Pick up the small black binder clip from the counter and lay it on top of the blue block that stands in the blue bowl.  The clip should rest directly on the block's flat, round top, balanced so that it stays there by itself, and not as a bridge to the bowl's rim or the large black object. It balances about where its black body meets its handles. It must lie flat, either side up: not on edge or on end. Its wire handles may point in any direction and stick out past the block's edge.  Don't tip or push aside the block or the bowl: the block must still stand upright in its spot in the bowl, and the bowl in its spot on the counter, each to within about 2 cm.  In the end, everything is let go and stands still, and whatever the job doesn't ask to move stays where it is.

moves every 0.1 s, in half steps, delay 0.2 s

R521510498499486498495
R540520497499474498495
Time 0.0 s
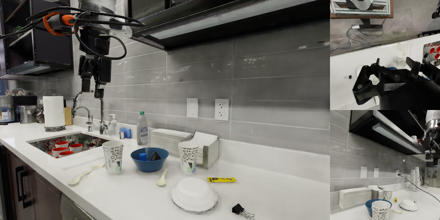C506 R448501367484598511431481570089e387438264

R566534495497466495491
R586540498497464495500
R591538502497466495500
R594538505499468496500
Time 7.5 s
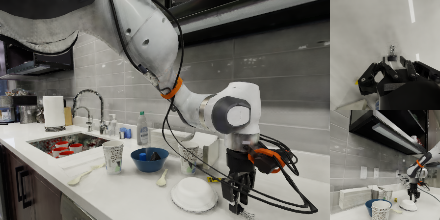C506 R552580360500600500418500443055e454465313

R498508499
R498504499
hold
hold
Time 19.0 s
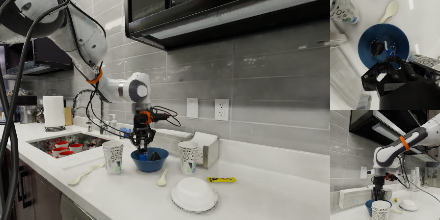C506 R474564434500600500417500444032e427459331

R498498499500500500523
R498498499500500500516
R501500498500500500507
hold
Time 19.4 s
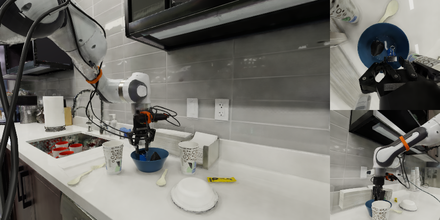C506 R474564434500600500418500443051e427459330

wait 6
R498462499
R498426499
R498380499
R497348495
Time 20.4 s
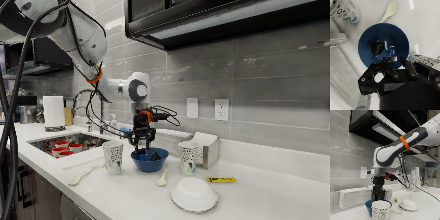C506 R474562434500600501418501443055e426458329

R498380493
R496426493
R496474493
R495502494494500505500
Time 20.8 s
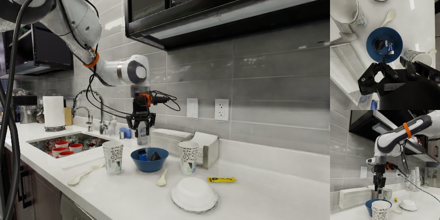C506 R475543434501600502418503443054e425455326

R497508497494500505500
R497506497495500503500
hold
R499500504
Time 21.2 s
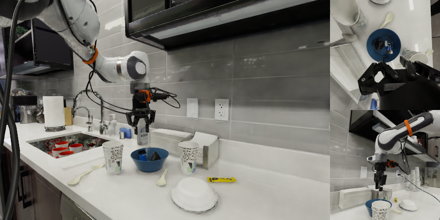C506 R474543433501600501418501443054e424454325

R501498504
R501498504
hold
hold
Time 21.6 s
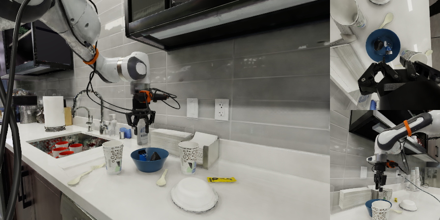C506 R474543433500600500418500443054e425454326

hold
hold
hold
hold
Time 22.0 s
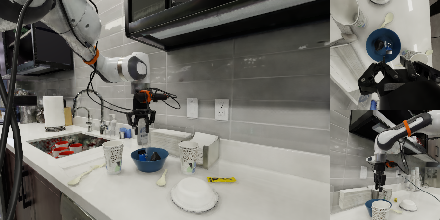C506 R474543434500600500418500443054e425455326

hold
hold
hold
hold
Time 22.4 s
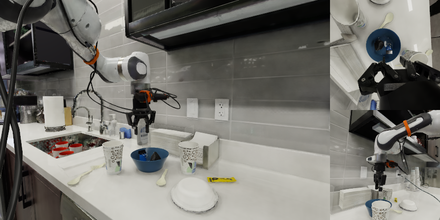C506 R474543434500600500418500443054e425455326

hold
hold
hold
hold
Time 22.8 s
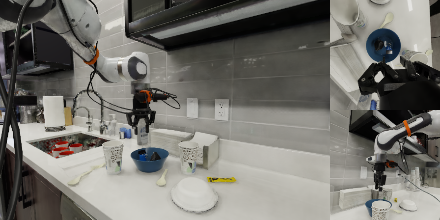C506 R474543434500600500418500443054e425455326

hold
hold
hold
hold
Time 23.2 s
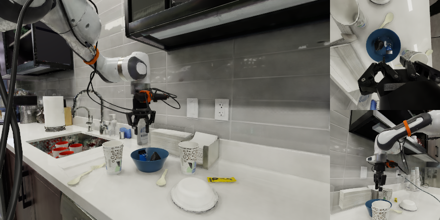C506 R474543434500600500418500443054e425455326

done
